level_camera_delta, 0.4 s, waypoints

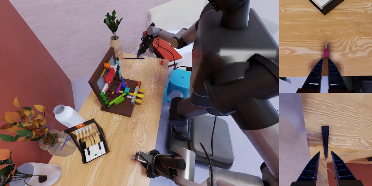R -28 756 976, -50 87 0, -2 -1 -100, 34. L 15 744 51, -55 82 16, 27 0 96, 14. Camera 796, -1 83 56, 100 1 0

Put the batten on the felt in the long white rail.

R487526499500499501498 L500500500500500500499
